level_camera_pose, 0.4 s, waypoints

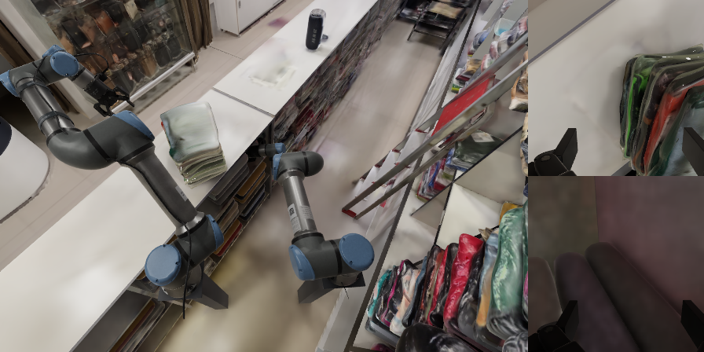R -173 1257 967, -89 40 22, 35 91 -23, 88. L -621 782 830, 50 86 -8, 80 -42 43, 88. Camera 1326, 0 85 53, 100 0 0
R457814492411540522535591477088 L345695458550586492580458543088

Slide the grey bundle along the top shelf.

R453815490411540521535591477088 L345695457550586492579458544088
